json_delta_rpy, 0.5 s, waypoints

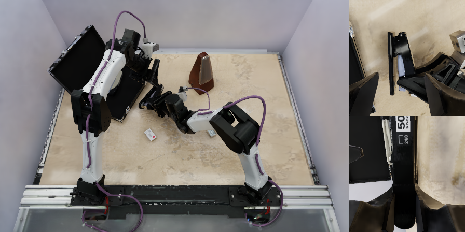R 396 114 73, 75 54 -37, -22 -33 -92, 25. L 453 117 144, 23 -46 -86, -48 -82 32, 72. Camera -157 6 955, 48 0 -88, 0 -100 0

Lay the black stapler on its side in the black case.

{"right": {"position": {"x": 3.2, "y": 7.9, "z": 24.7}, "rotation": {"roll": 4.0, "pitch": -3.4, "yaw": 0.9}, "grip": 0.00}, "left": {"position": {"x": 0.0, "y": 0.1, "z": 0.0}}}
